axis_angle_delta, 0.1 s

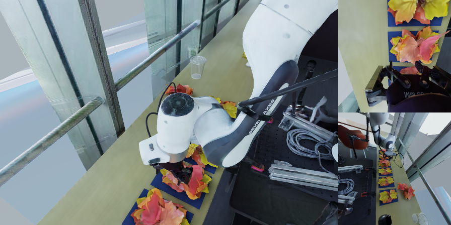R 518 338 64, 7 -2 -100, -100 -3 -7, 79. Camera 345 637 682, 37 -64 -68, -87 -50 0

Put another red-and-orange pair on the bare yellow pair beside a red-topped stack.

position: 0.3 -2.9 4.1; rotation: -0.38 0.78 -0.50 1.9; gripper: 9.0
